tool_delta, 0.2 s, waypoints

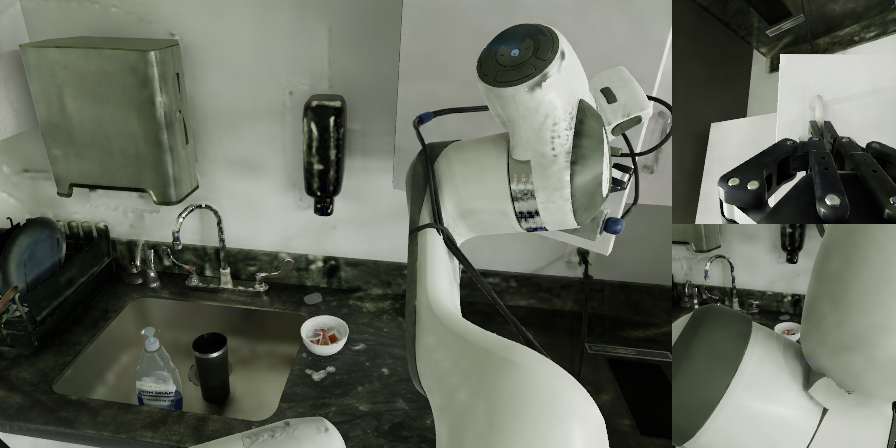R 348 265 646, 56 59 57, -71 0 70, 9. Camera 835, 0 45 89, 100 0 0

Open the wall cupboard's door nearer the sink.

R548514427507501506491
